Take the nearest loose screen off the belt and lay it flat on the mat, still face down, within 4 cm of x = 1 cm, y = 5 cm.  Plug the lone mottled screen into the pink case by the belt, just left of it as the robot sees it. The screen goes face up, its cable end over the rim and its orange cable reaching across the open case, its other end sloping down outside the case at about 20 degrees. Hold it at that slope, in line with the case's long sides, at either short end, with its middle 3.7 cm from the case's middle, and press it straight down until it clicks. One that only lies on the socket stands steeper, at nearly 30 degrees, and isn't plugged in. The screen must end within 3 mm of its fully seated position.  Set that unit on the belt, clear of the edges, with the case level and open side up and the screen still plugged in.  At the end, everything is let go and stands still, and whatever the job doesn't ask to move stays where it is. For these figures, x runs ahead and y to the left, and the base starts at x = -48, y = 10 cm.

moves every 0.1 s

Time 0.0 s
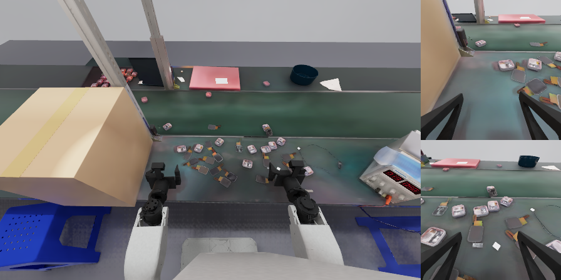C556 R578653327502535594600498498089e571643167 L451657324496538592600501504089e463642165 E500555

B502496500
R499503500 B505491500
R498502500 B507487500
B509484500
B510483500
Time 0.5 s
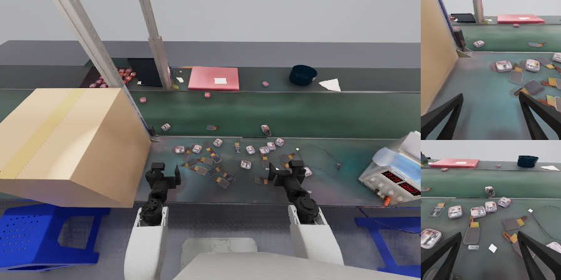C555 R577653323503535594600498497090e569642164 L450656321497538592600501503089e460642163 E500555

B510483500
B510483500
B510483500
B510483500
B510482500
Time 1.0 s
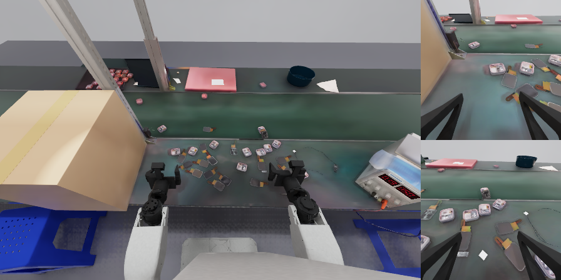C555 R581654320504535594600498496090e571643161 L454657319498538592600501502089e462643161 E500555

B510482500
B510482500
B511482500
B511483500
B511483500
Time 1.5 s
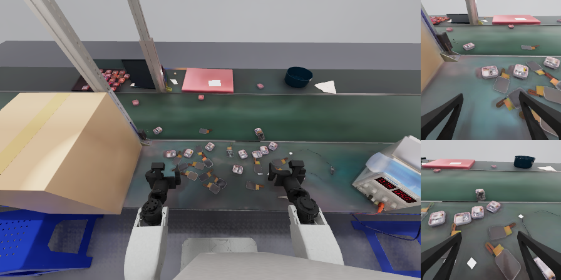C555 R579651323502535594600498498090e572640164 L452654321496538592600501504089e464640162 E500555

B510483500
B510483500
B510483500
B510482500
B510482500
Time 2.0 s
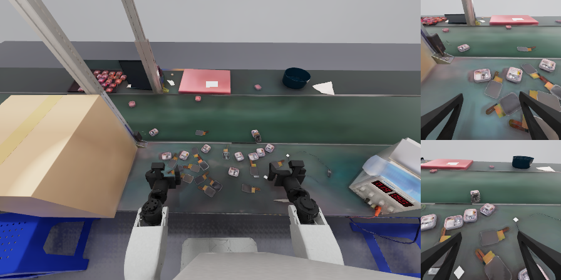C555 R574652324504535594600498497090e565641165 L447655323497538592600501503089e456641164 E500555

B510482500
B510483500
B510483500
B510483500
B510483500
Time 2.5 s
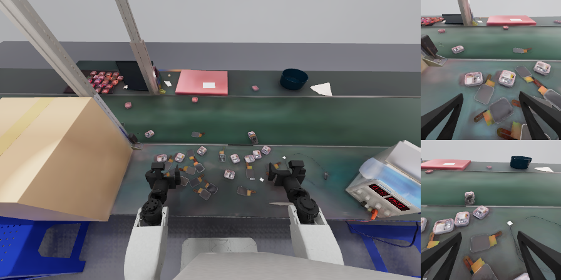C555 R578653327503535594600498497090e569642168 L451656326497538592600501503089e461642167 E500555

B510482500
B510482500
B511482500
B511483500
B511483500
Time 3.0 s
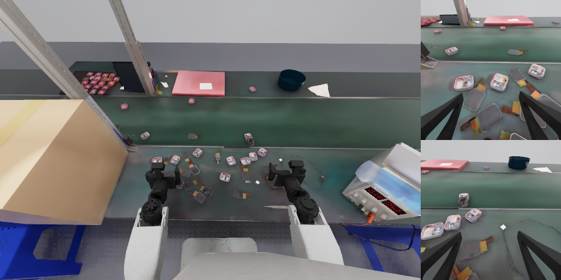C555 R579655323503535594600498497090e570644164 L451658322497538592600501503089e462644163 E500555

B510483500
B510483500
B510482500
B510482500
B510482500
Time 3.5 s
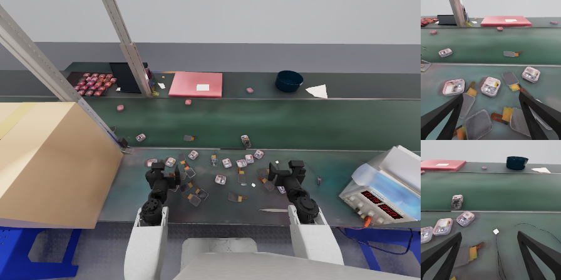C556 R578653321503535594600498497090e569642162 L451657320497538592600501503089e461642161 E500555

B508487500
B505491500
B503495500
hold
hold
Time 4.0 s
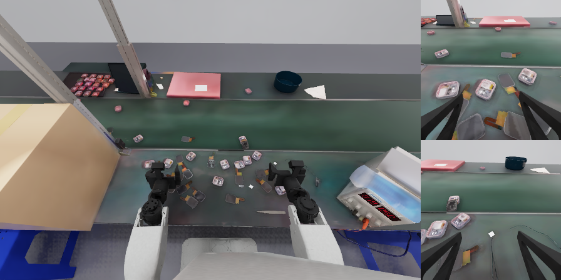C555 R580651324504535594600498497090e571640165 L453654323497538592600501502089e462640164 E500555

hold
hold
L502499508493498498466
L505499516485495497466
L507492525484493496480
L510487528486494495500e515518554
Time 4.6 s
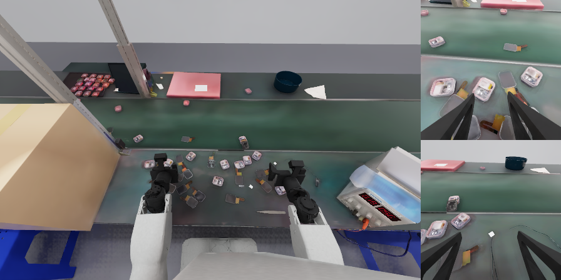C555 R580651324504535594600498497090e571640165 L454655328493557582599498510053e465644176 E500555

L508491525485494495500e446515553
L507493524484495496500
L502498522479495498500e372499574
L501501524473493498500e391487582
L504501529475495496500e420478581
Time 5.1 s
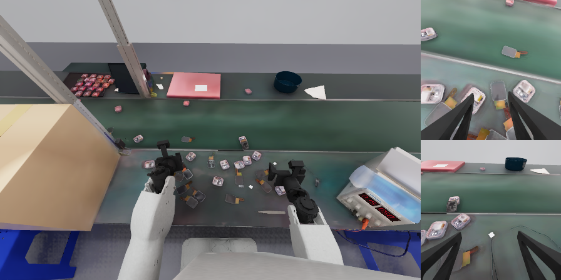C555 R579653324503534594600498498090e571642165 L456656334492567574598492519054e451650190 E500555

L502500524477496498500e442469568
R501496499 L498502517480497501500e461466551
R500497500 L496502511483498503500e478466534
L497497514491498500500
R500502500 L498492509495497499500
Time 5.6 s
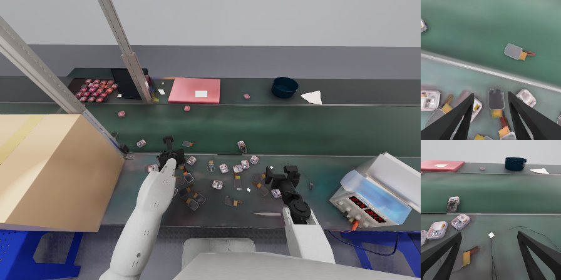C555 R578664324503535594600498497090e570642164 L456668341490582556597495524054e437650208 E500555

L503493504495498499500
L503492500494499500500
L503494507494498498500
R500502500 L502494508494498498500
R500503499 L504490506494498500500
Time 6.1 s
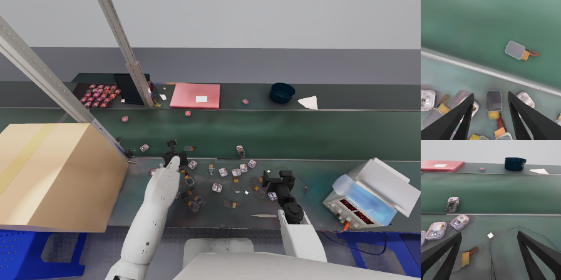C556 R580677324504535594600498497090e571642165 L458683343491588547596495528054e443651213 E500555

R500503499 L504491509495498498500
R500503499 L504493507494498498500
R500502500 L504491505492498499500
R499502500 L502491509494498498500
R499503499 L503493507494498498500
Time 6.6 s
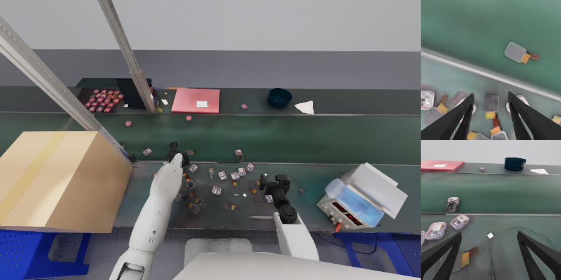C555 R575688322504535594600498497090e565642165 L453694344492592537595495532054e441650216 E500555

R500503499 L503491505494499500500
R500503499 L503489502495499501500
R499502500 L503493507493498498500
R499502500 L504493506491497498500
R500502500 L504491512493500498500
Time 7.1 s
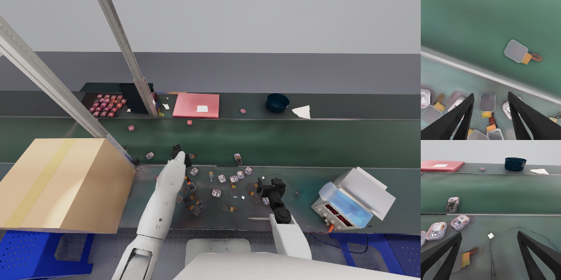C556 R580702319503535594600498498090e571645166 L460708342493596527594497535054e451651220 E500555

R501503499 L504488509492500500500
R500503499 L502491511492501499500
R499503500 L498489508492500500500
R500503500 L498491507495508501500
L499490509499515501500
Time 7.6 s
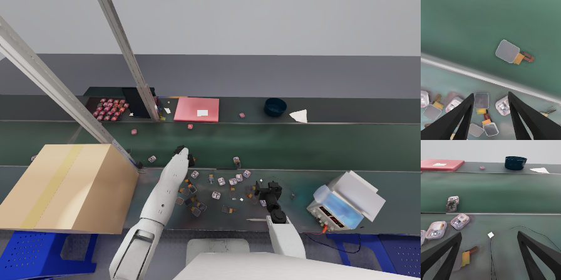C555 R582713323503536593600498498090e573647174 L465718349495598517595499532054e450649234 E500555

R500506498 L495494510501520501500e431470527
R500506499 L484497511501521502500e429467531
R500505499 L483497512501522502500e432462535
R500502500 L485496514501523502500e439458539
L485494515501524502500e447457540
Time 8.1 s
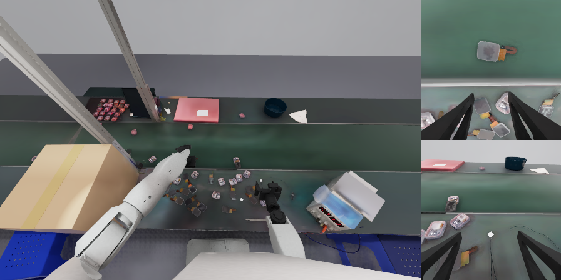C555 R582715323503535594600498498090e573647175 L469720351503598517600497501054e426639245 E500555

L484493517502523502500e457458538
L484492518502522502500e466460536
L486492517502522502500e473462534
L490492517502521501500e480464533
L492492517502520501500e485465531
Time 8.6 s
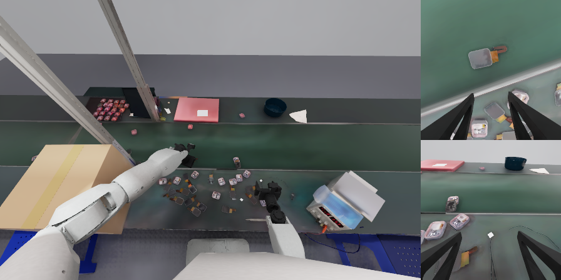C555 R582715323503535594600498498090e573647175 L467721353509598516593497464054e412624259 E500555

L493492517502520501500
L494492518503520500500
L495493517503518500500
L496494514502518500500e499473525
L498495512501518501500e501475524
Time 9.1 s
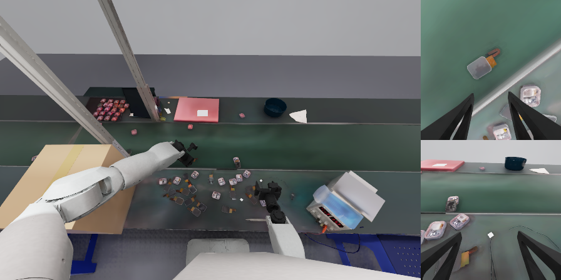C555 R582715323503535594600498498090e573647175 L466722357514598512573498432054e409612271 E500555

L499494514501519500500
L499492518503519500500
L504493515502519499500
L505496510501519500500
L504497510501519500500e511501505
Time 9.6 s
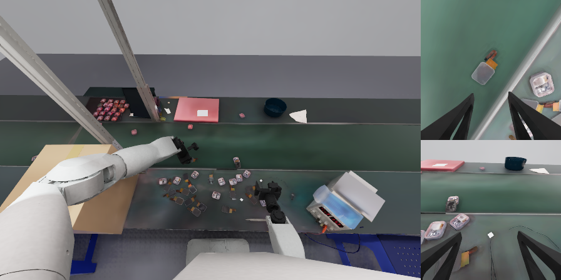C555 R582715323503535594600498498090e573647175 L465721362518598508546499411054e411605280 E500555

L503497510501519499500e511505501
L503502505501518499500
L501506499499518500500
L503502504500519500500
L505496511501519500500e516505503
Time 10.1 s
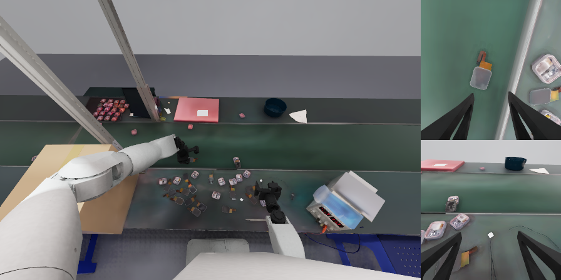C555 R582715323503535594600498498090e573647175 L465723363520598502514499401054e416606282 E500555

L505494513502519499500e516508501
L505501506501518499500
L502508497498519500500
L502506500499511500500
L504503504501503500500e512509497
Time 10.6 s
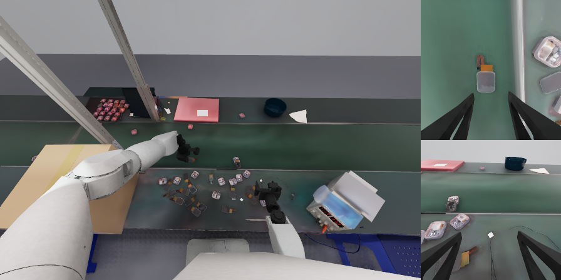C555 R582715323503535594600498498090e573647175 L465724367521598498487500401054e423609284 E500555

L503502504e509510494
L501507497
L499511491
L501508495
L503503499
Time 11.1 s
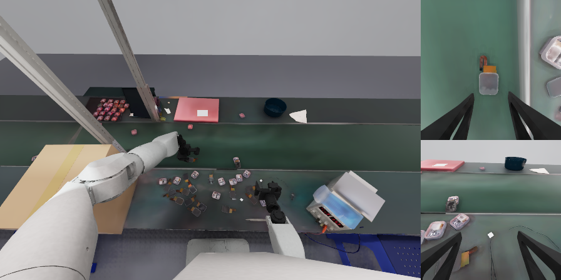C555 R582715323503535594600498498090e573647175 L465726367520598498488501401054e425612283 E500555

L503499500
L502498500
hold
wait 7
L502501501
L503504502500501500500
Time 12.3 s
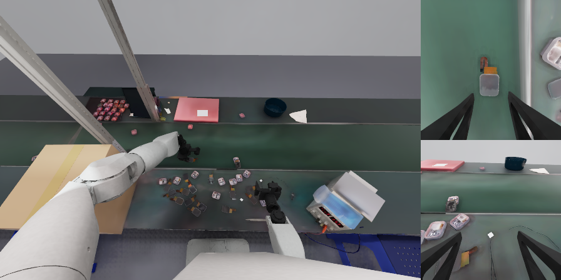C555 R582715323503535594600498498090e573647175 L466727367521598498487501401054e426612283 E500555

L504503501
L505504500
L505505501500502500500
L503504500
L504504499
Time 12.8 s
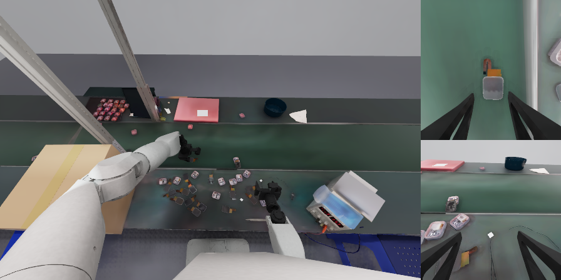C555 R582715323503535594600498498090e573647175 L467729369520598498485501401054e430613284 E500555

L502504498
L501506498
L501506497e509506496
L502506498e510506497
L503507496
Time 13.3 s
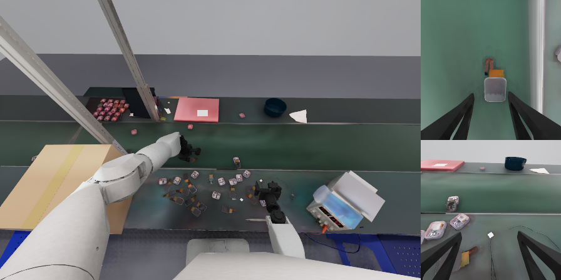C555 R582715323503535594600498498090e573647175 L466731369520598499485502401054e433615284 E500555

L503507495
L503506497
L503505498
L502506498
L500500500
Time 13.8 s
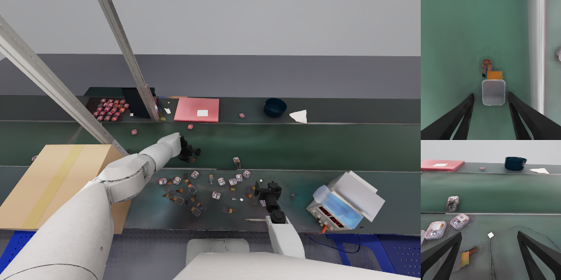C555 R582715323503535594600498498090e573647175 L467732369521598497484500401054e436616284 E500555

L500500500
hold
L500501498
L500501498
L499501498
L499500498
L499500498
L499501498499500500475
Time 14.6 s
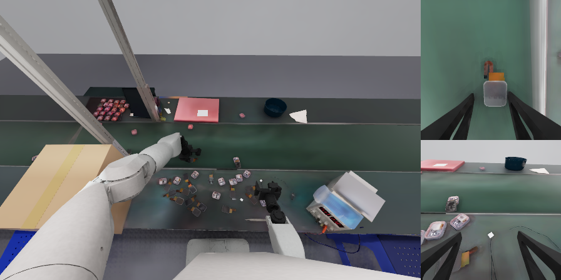C555 R582715323503535594600498498089e573647175 L467732369521598498484501401049e436616284 E500555

L500503498499500500475
L499502498499500501486
L500502497499501501494
L500502496499501501494
L500502496500500500494
